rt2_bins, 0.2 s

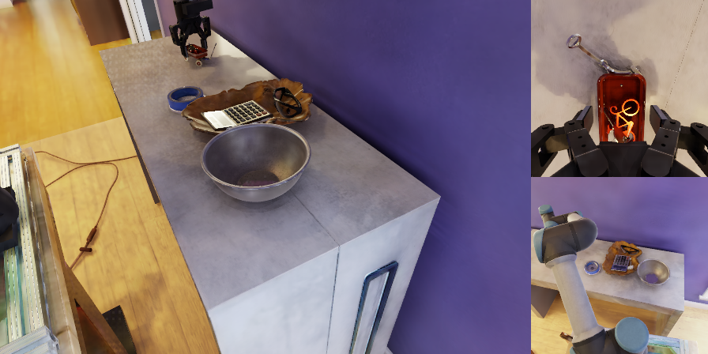R 602 580 38, 0 -1 -100, -98 -18 0, 64. Camera 223 -538 440, 37 67 -64, 85 -52 -6

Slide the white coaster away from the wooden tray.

0 128 128 128 128 128 128 39
